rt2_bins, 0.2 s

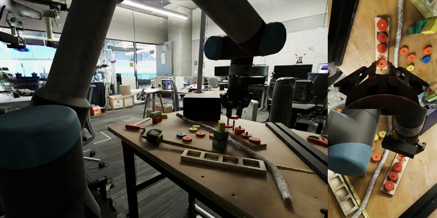R 630 18 84, 5 10 -99, -89 46 0, 33. Camera -1 -319 250, 61 76 -21, 78 -63 -2

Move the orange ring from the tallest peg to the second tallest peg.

0 128 128 127 128 128 128 255
